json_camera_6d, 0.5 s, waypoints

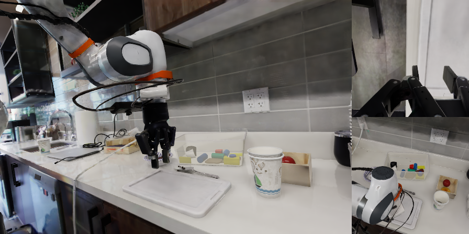R -43 124 489, 8 100 5, 61 -9 79, 40. Camera 268, -11 -99 -5
{"arm": {"position": [-0.043, 0.124, 0.489], "rotation": [-0.791, 0.038, 0.610, 0.606, -0.087, 0.791], "gripper": 0.040}}

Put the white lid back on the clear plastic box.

{"arm": {"position": [-0.071, 0.196, 0.517], "rotation": [-0.778, 0.049, 0.627, 0.620, -0.103, 0.778], "gripper": 0.040}}
